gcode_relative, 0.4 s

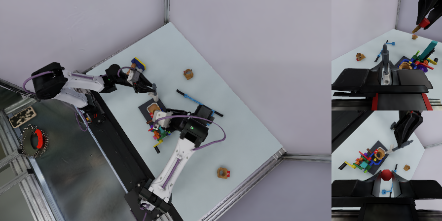R 329 -44 260, -21 77 -61, 73 54 43, 32. L 354 133 189, 66 -75 1, -75 -66 -1, 18. Camera 217 -169 955, 15 21 -97, 81 -59 0

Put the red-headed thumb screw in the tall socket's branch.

T1 G91 G1 X0.0 Y0.0 Z0.0 A-0.2 B-0.1 C0.0 S19.2
T2 G91 G1 X-0.3 Y-0.1 Z-9.4 A0.0 B0.0 C0.0 S3.4
